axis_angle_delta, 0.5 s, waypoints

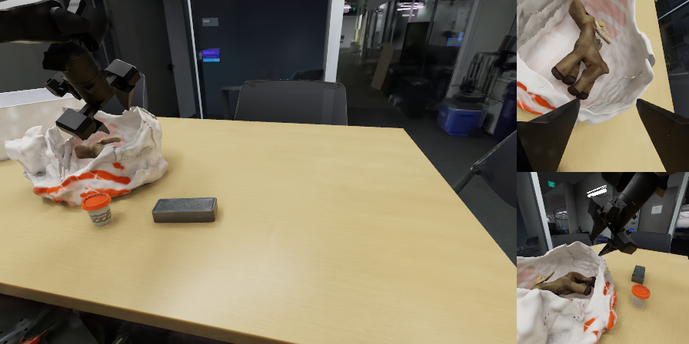R 455 303 174, 46 44 -77, 83 9 55, 69. Camera 170 -320 339, 71 54 -45, 60 -80 -2

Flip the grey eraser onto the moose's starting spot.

position: -0.3 -0.7 0.7; rotation: -0.35 -0.45 0.82 3.7; gripper: 7.6
